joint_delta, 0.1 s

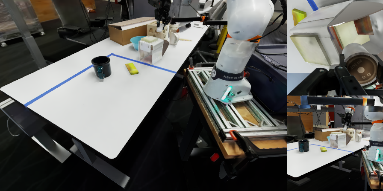R joints -42 31 -39 -96 36 86 148, 483 238 188, -55 23 -81, 35 -81 -47, 40. Camera -529 407 466, 75 -5 -66, -5 -100 1

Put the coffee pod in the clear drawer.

R501501501497501504499460
